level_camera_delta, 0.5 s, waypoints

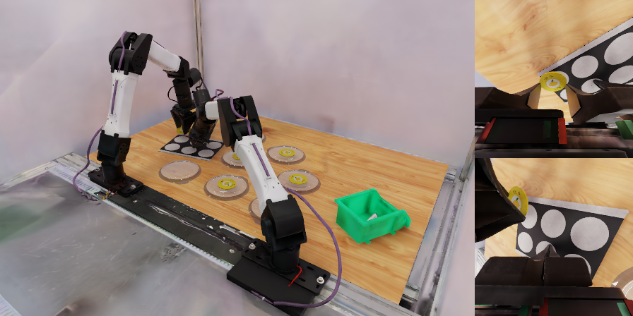R -161 601 1191, -27 69 67, 90 43 -9, 0. L -218 574 1285, 12 98 14, 59 4 -81, 58. Camera 621, 0 49 87, 100 0 0

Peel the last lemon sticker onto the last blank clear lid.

R492463518513500506501 L499489501499500500494
